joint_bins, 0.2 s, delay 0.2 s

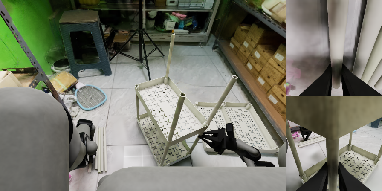R joints 27 45 5 -93 34 -32 -75, 381 -204 226, 36 93 -8, 93 -36 0, 14. L joints -14 8 15 -41 -20 66 -26, 343 341 13, -24 -5 -97, 17 -99 1, 13. Torso joints 80. Base. Camera 64 62 808, 70 -1 -72, 0 -100 1

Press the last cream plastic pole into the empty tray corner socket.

128 128 128 128 128 128 128 0 128 128 129 117 133 123 130 0 128 128 128 128
